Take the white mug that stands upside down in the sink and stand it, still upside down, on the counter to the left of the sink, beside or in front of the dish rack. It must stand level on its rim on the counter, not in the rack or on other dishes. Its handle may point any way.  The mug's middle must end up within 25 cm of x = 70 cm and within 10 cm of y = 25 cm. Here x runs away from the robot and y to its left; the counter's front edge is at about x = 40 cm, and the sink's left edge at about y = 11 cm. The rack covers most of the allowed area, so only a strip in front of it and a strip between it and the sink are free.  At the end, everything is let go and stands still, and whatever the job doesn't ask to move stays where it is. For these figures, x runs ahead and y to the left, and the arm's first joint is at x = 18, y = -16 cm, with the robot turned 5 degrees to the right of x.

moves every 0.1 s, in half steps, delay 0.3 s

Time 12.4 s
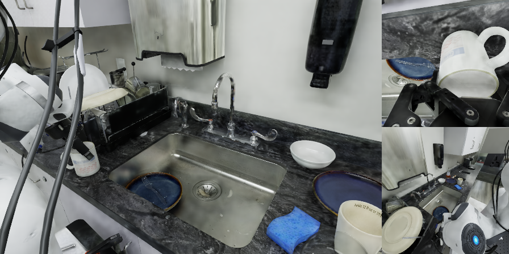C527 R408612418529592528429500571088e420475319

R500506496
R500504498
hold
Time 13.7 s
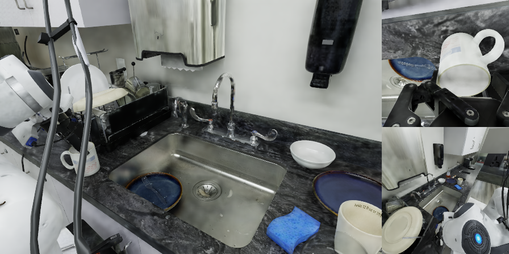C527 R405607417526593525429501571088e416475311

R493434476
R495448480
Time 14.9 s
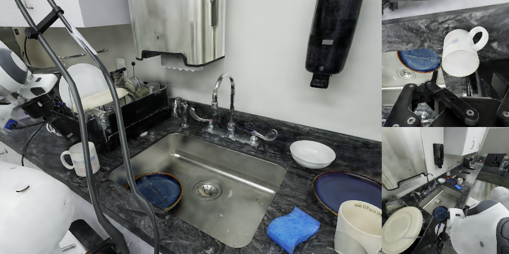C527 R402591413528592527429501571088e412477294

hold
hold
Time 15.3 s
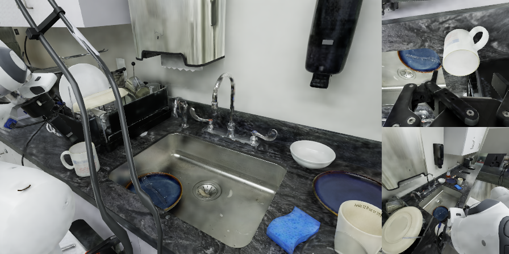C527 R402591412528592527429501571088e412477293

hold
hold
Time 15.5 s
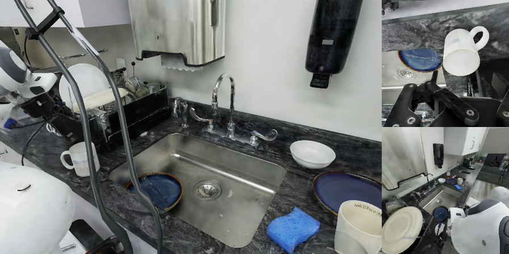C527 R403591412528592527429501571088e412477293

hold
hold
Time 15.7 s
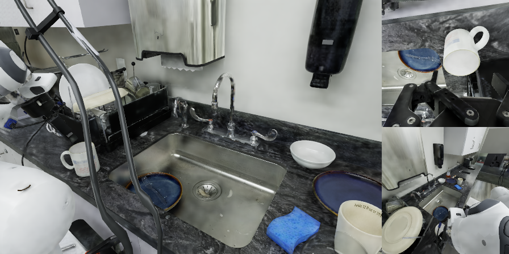C527 R403591412528592527429501571088e412477293

hold
hold
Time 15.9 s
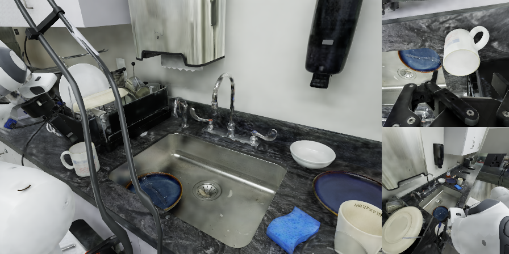C527 R403591412528592527429501571088e412477293

hold
hold
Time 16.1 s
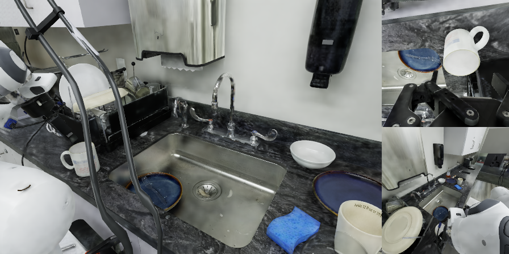C527 R403591412528592527429501571088e412477293

hold
hold
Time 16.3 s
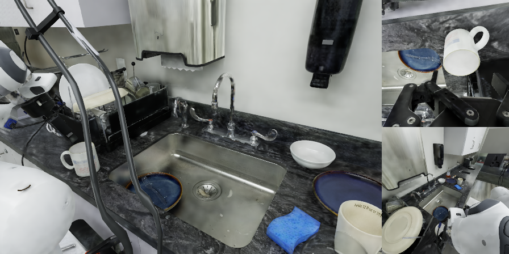C527 R403591412528592527429501571088e412477293

done
